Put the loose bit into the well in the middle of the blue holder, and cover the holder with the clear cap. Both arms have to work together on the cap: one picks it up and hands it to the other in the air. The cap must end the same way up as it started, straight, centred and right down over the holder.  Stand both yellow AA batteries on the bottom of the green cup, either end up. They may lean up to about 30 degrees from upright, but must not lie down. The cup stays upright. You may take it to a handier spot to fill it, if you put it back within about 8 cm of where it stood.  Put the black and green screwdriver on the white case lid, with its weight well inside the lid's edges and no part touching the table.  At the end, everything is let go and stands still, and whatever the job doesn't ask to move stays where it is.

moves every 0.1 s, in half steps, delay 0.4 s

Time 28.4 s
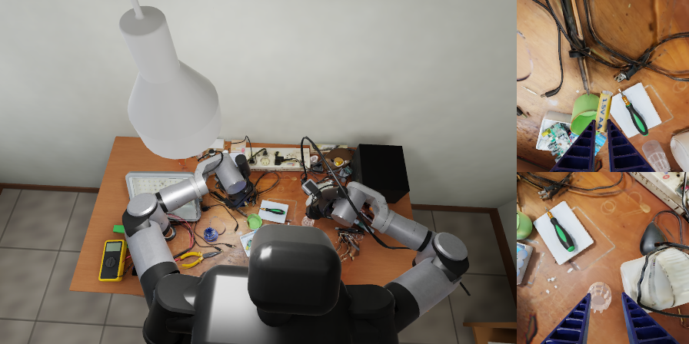C564 R551779353470589533574500567035e620704291 L491784356514599502567489574014e426708318

L516492485478474479500
L516494487478472479500
L515498490479472481500
L512500493479474481500
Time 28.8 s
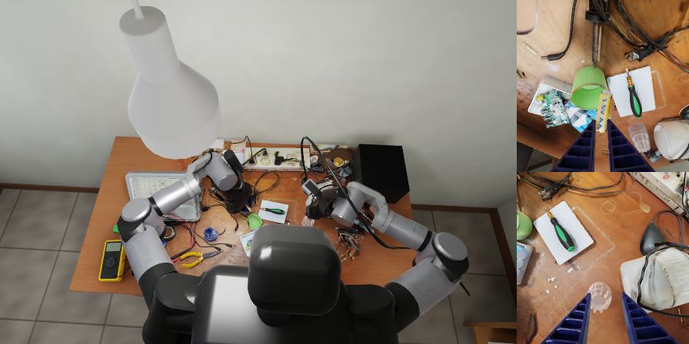C564 R551779353470589533574500567035e620704291 L494782350528595490550494586014e423710316

L512500493479474481500
L507500499490484488500
L510498500491486489500
L512496498486482486500
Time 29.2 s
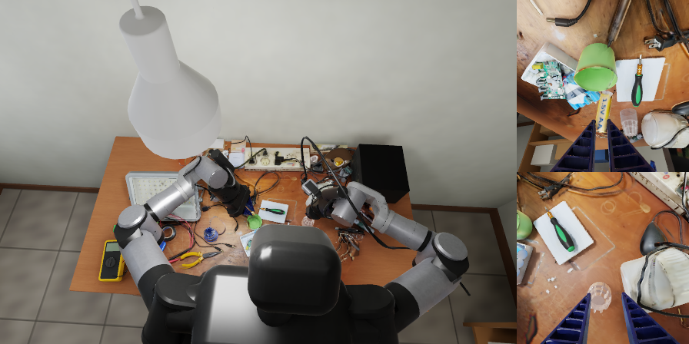C564 R551779353470589533574500567035e620704291 L497782346544588482532504595014e420714312

L507500499490486490500
L508500501492488491500
L513496500490484488500
L510500497487484487500
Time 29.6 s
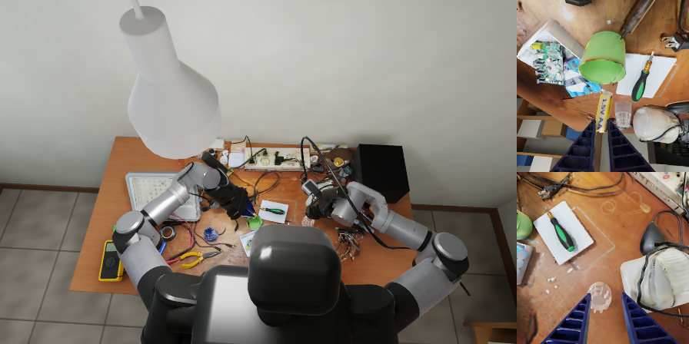C564 R551779353470589533574500567035e620704291 L499782344555581479520512597014e418717309

L509498498488486489500
L507496502495492494500
L504496505
L504494505
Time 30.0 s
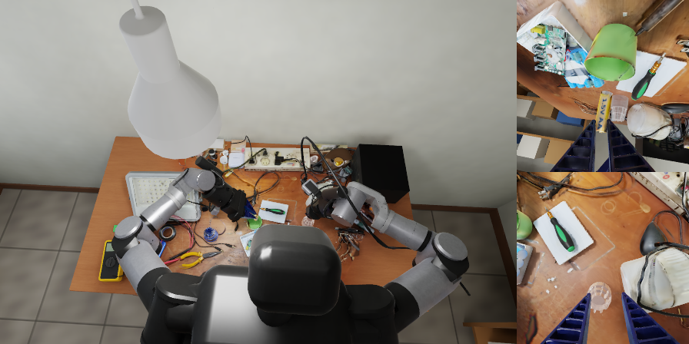C564 R551779353470589533574500567035e620704291 L500783343563575478511519598014e417720306

L504494505
L504494505
L502494506
L503496503
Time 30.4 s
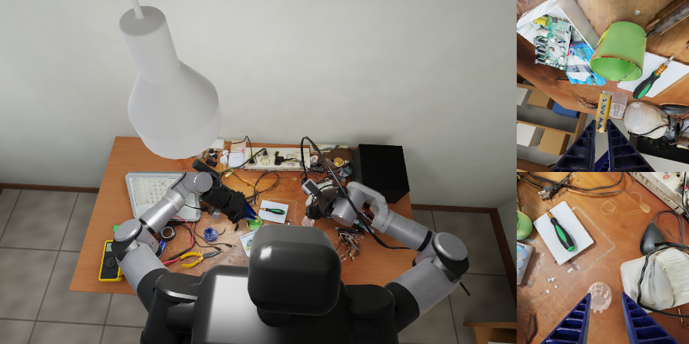C564 R551779353470589533574500567035e620704291 L501784342567571478507523597014e417722304

L503498503
hold
hold
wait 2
L498518501508500506500
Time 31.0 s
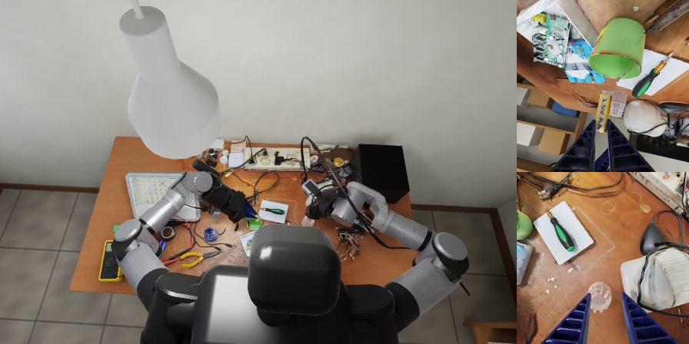C564 R551779353470589533574500567035e620704291 L501783343567571479507523597014e417722304

L497536503516502510500
L498548494511502507500
L496548493504502505500
L499534493
L499526496
L497528497
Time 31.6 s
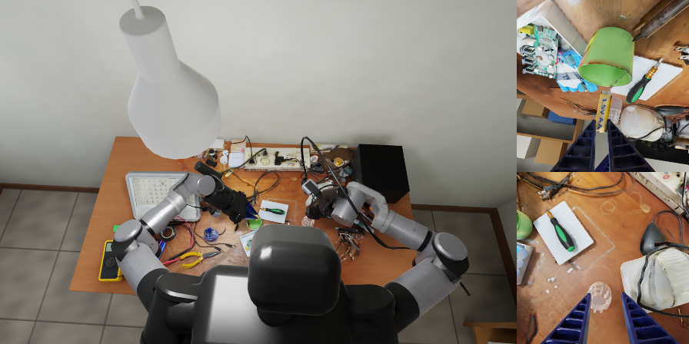C564 R551779353470589533574500567035e620704291 L501787344564575484506516599014e416722304

L499528496
L499522496
L499516496
L497516497
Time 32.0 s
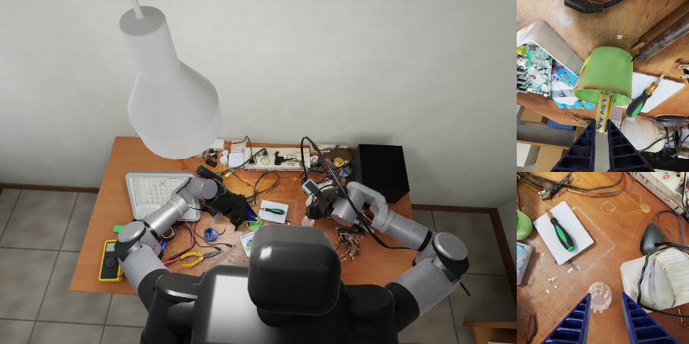C564 R551779353470589533574500567035e620704291 L501794343563576484507514599014e418724303

L500518497
L499518496
L499518496
L499512496498500501514
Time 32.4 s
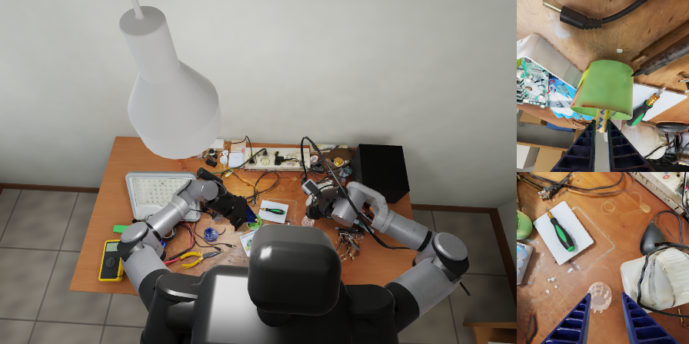C564 R551779353470589533574500567035e620704291 L501797343563576484507515599014e419726303

L499506496498500501508
L499502496
L499502496
L497502497
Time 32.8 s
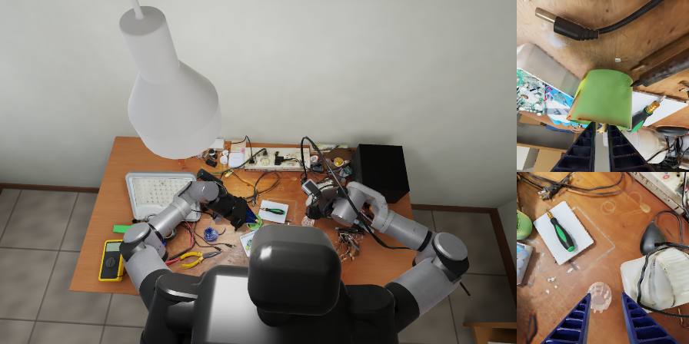C564 R551779353470589533574500567035e620704291 L501800343563576484507515599016e420727303

L499502498
hold
hold
hold
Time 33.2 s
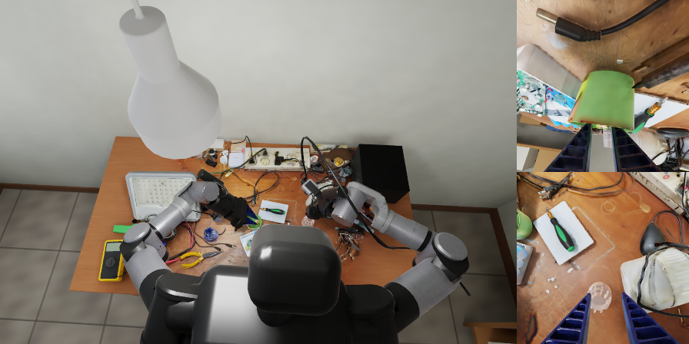C564 R551779353470589533574500567035e620704291 L501800343562577484507515599022e420727303

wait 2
L498474501
L497446503503502500500
L493444516513514507508
L487460526523524512508
L484476531525528515505
L482488528525526518500
L483490530525526518500
L482490528524528517500
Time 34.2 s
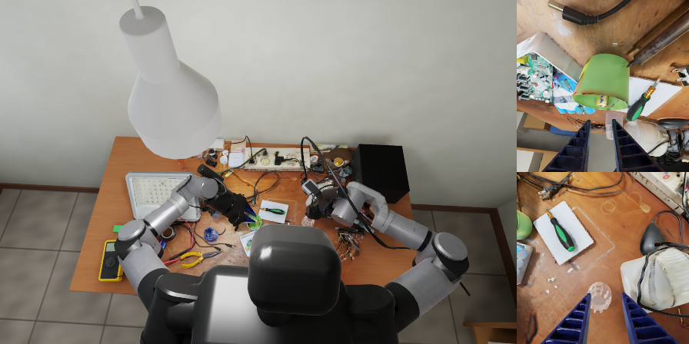C564 R551779353470589533574500567035e620704291 L499793345558580485512510599027e418723304

L483490530524528517500
L483492530525526518500
L483492530525526518500
L482492528524528517500
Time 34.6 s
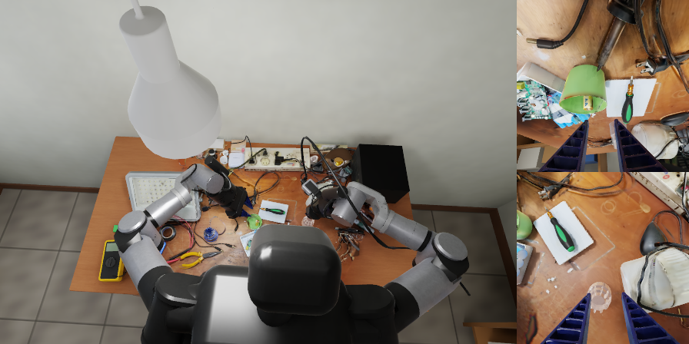C564 R551779353470589533574500567035e620704291 L495790351545589490530496595030e419717309

L482492528524528517500
L483494530525526518500
L483496530525526518500
L482496528524528517500
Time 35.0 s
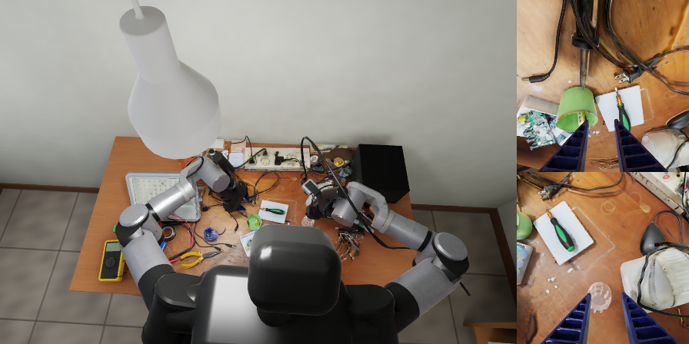C564 R551779353470589533574500567035e620704291 L490789357532595499549485586030e421713313

L480498529524526517500
L481502531524526517500
L480504529524528517500
L478506530524526517500
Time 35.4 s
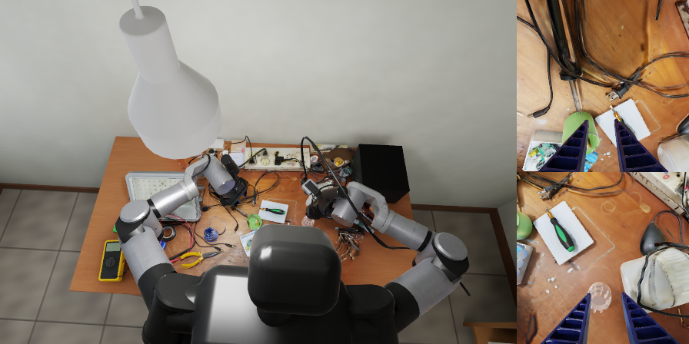C564 R551779353470589533574500567035e620704291 L486789363520597512566478572030e421710315

L478510530524526517500e498508494
L480512529524528517500e496512493
L480518529522526518500
L478520530522526518500
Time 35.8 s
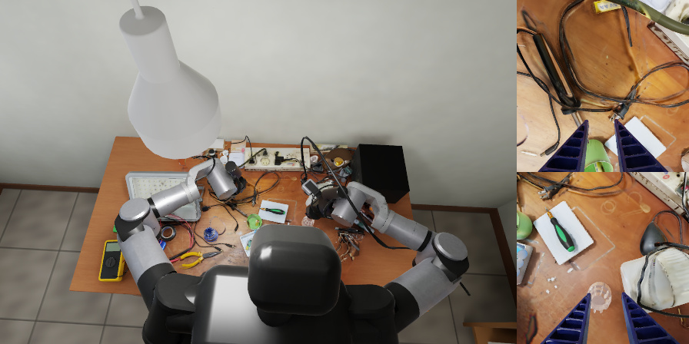C564 R551779353470589533574500567035e620704291 L481789370511596526581476553030e421709315

L476524530524526517500
L474526529524526517500
L476526525522526518500
L479522525522526518500
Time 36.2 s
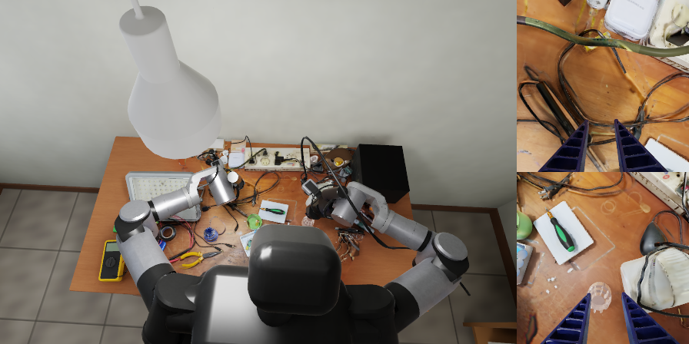C564 R551779353470589533574500567035e620704291 L476792377505591541592480533030e420710314

L482522522521524516500
L485522520521524516500
L490522516521524516500
L494522512518522516500
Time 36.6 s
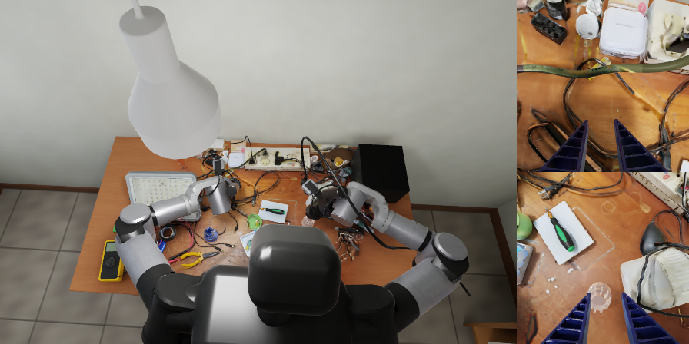C564 R551779353470589533574500567035e620704291 L471796384503582557599488511030e418712312

L498520510517520515500
L499516508517520515500
L500512503509512508500
L500510503507510505500
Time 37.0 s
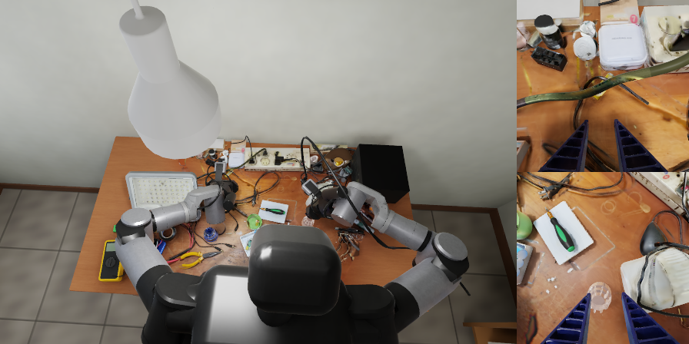C564 R551779353470589533574500567035e620704291 L468800389504573569600500493030e417716309

L501508507512514508500
L500512500508508506500e501518486
L503512500505508503500
L502504509509510505500
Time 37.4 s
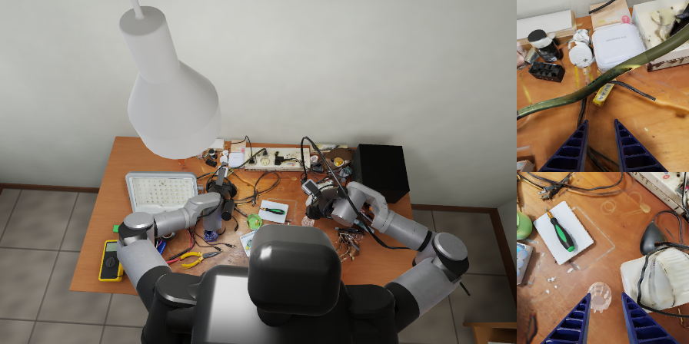C564 R551779353470589533574500567035e620704291 L467802391507566575598510482030e418719307

L498506507511510507500
L503510503508510506500
L500508500503506503500
hold
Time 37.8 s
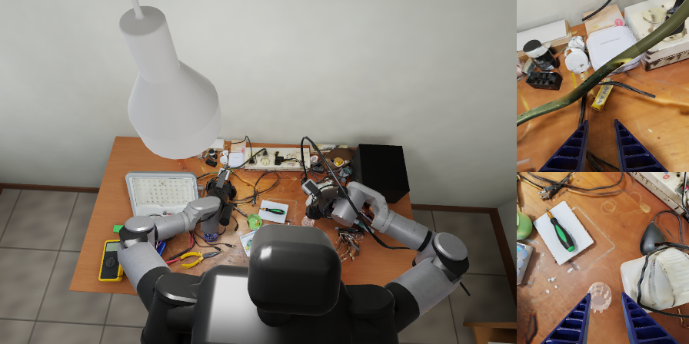C564 R551779353470589533574500567035e620704291 L467804392510561579596516476030e417721305

hold
hold
hold
L505506509
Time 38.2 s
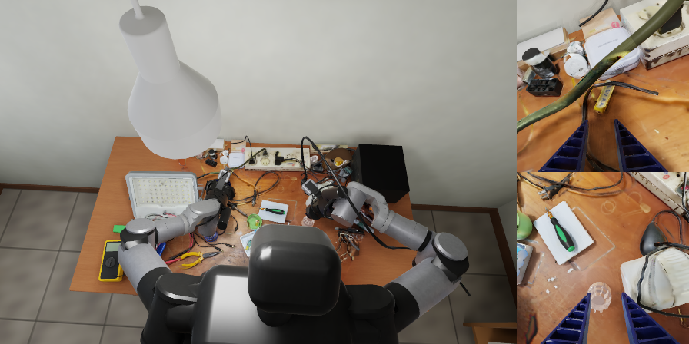C564 R551779353470589533574500567035e620704291 L467805393512557581594521472030e418723304

L505514519
L507514525
L505512525
L504510520
L502510519
L502506512503500500494
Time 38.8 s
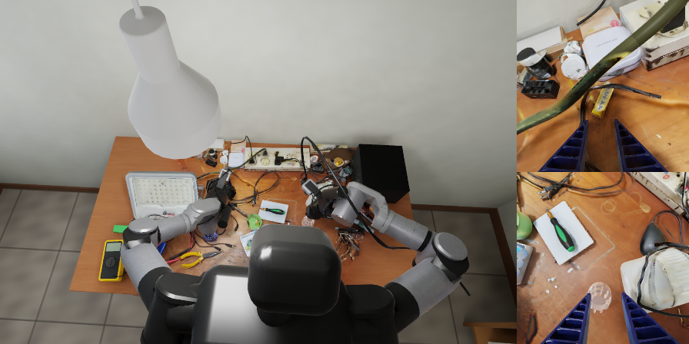C564 R551779353470589533574500567035e620704291 L467807395512558581594521471030e420724305

L502502506503500500494
L500500500500500500489
L500500500500500500489
L500500500500500500489
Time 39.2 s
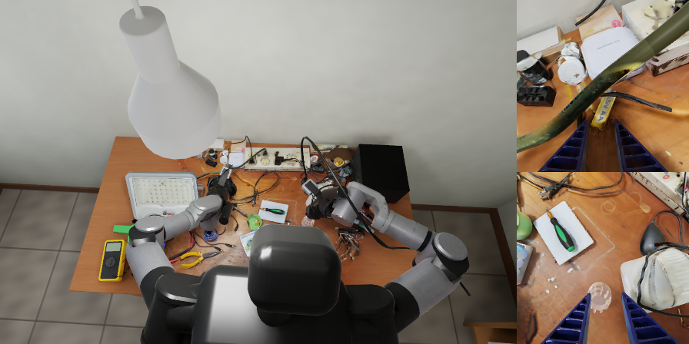C564 R551779353470589533574500567035e620704291 L468809399512557581594521471029e423725306

L501500502500500500491
L503500500500500500494
L503500500500500500495
L505490478499498498504
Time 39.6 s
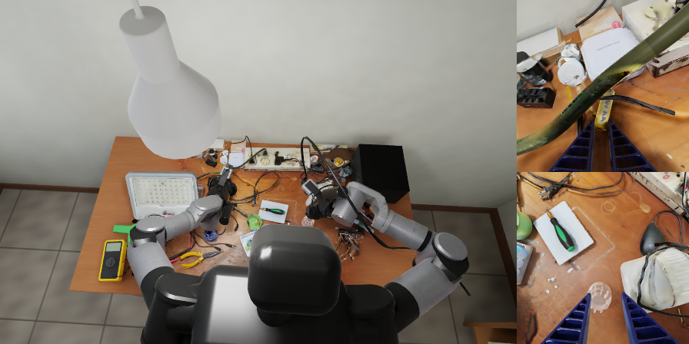C564 R551779353470589533574500567035e620704291 L468809399512557581593521471016e424726306

L507480455497498497500
L514466435488490494500
L521456424481484492500
L533448437477482488500e481480502
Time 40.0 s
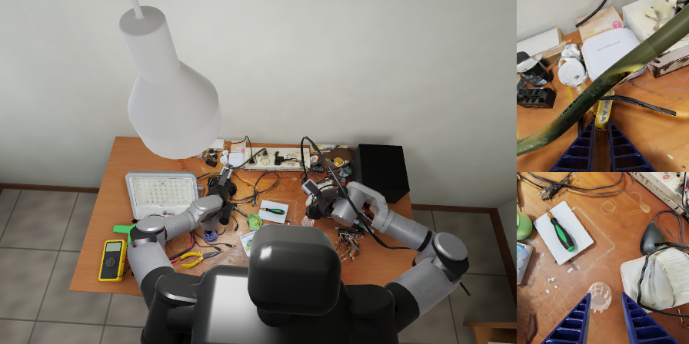C564 R551779353470589533574500567035e620704291 L468809399512557581594521472016e423725306

L531454449476478486500e496486508
L527454460476474486500
L527456463474476487500
L528454467476476486500
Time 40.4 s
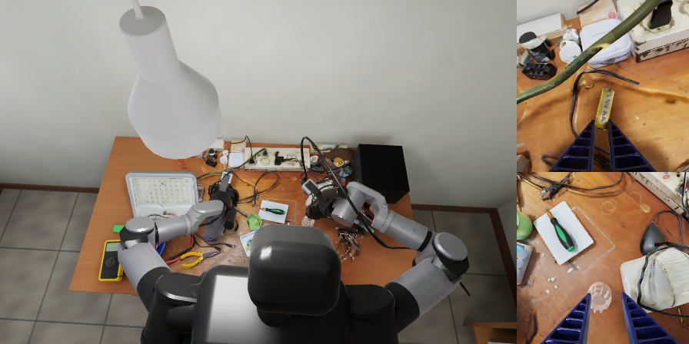C564 R551779353470589533574500567035e620704291 L470803385507565576597515479016e418722305

L529454466476474486500
L529460466474476487500
L527462470476476486500
L523468474476474486500
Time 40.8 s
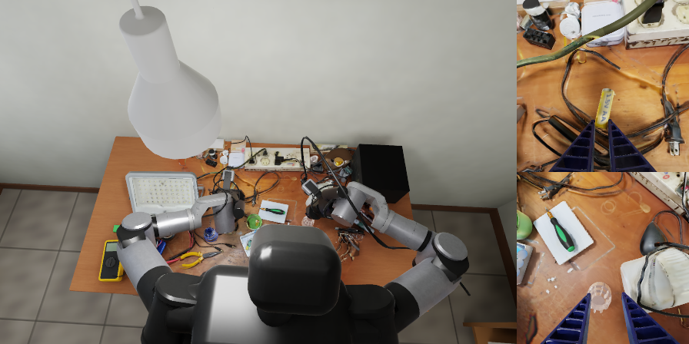C564 R551779353470589533574500567035e620704291 L475795376501579562600503496016e418718308

L521472472474474487500
L518476475474474487500
L518480475474474487500
L516484479474474487500
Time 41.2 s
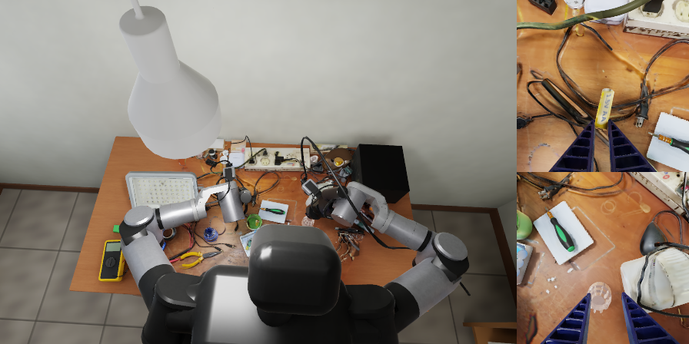C564 R551779353470589533574500567035e620704291 L480788368499589545599494514016e422716312

L516484479473474486500
L514488479473474486500
L515490480474474487500
L515492480473472489500
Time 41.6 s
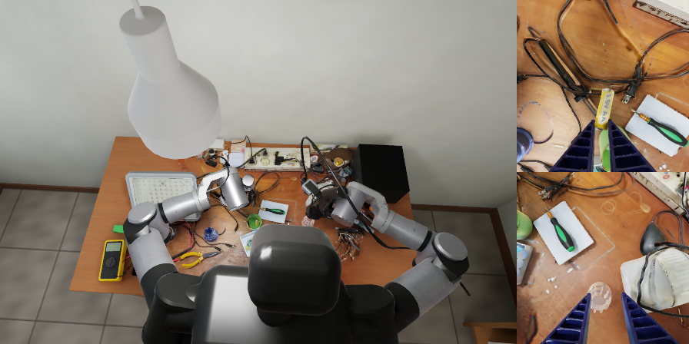C564 R551779353470589533574500567035e620704291 L484784361501596526594490534016e426715315

L515490480473472489500
L512492480473474489500e504488507
L512492480473474486500e498486507
L507496484474474487500
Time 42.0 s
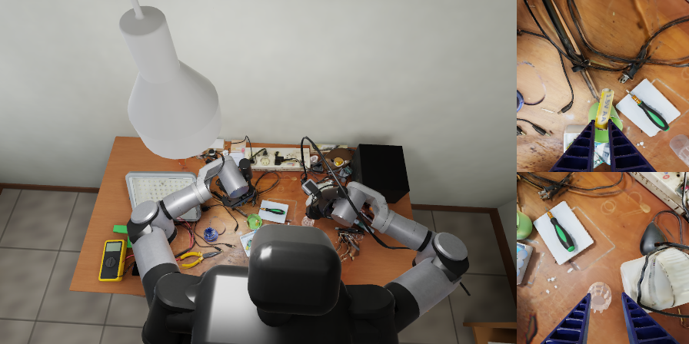C564 R551779353470589533574500567035e620704291 L488782356507600507584490553016e428715316

L510498484473474489500
L510502484473474489500
L510504484473472489500
L507506484471472487500e499500498
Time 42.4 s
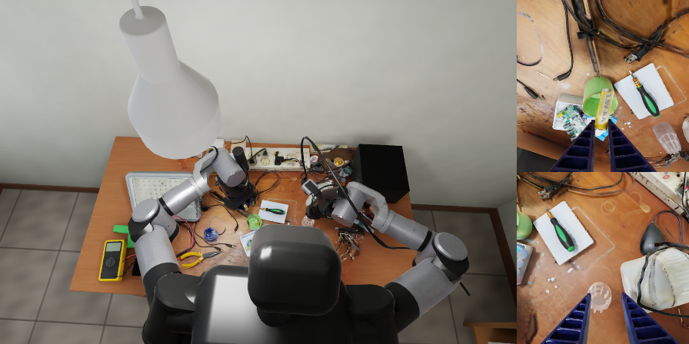C564 R551779353470589533574500567035e620704291 L491781351517598489572495569016e430714317

L509506485471474487500e497500500
L496506495483484495500
L502504493486488496500
L508504488482484491500
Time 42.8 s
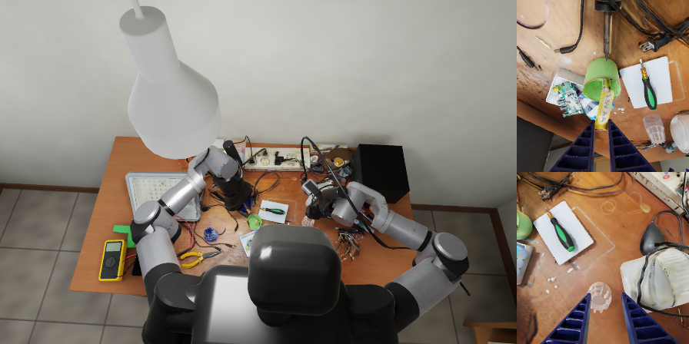C564 R551779353470589533574500567035e620704291 L494781347529592474558504581016e430716317

L504504492487486493500
L502504496488488494500
L506500495485486494500
L505504491484484493500e496500498
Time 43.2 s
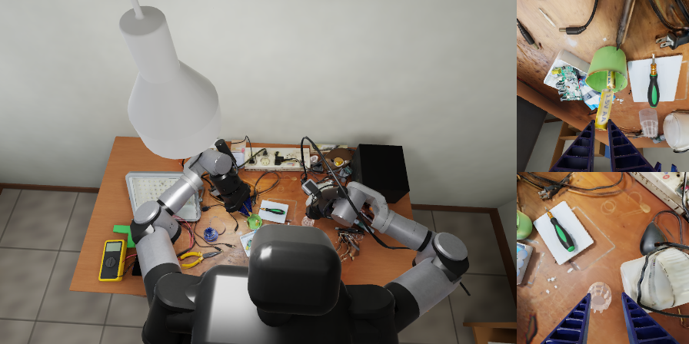C564 R551779353470589533574500567035e620704291 L495782345538586466548513587016e430716316

L504504492485486494500e495500497
L495506497492492499500
hold
hold
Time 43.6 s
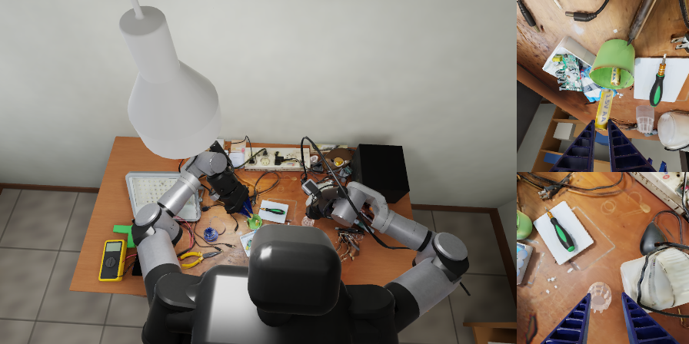C564 R551779353470589533574500567035e620704291 L496782343546580462540520589016e431718315

hold
hold
L500516500504512499500
L500532500509524498500
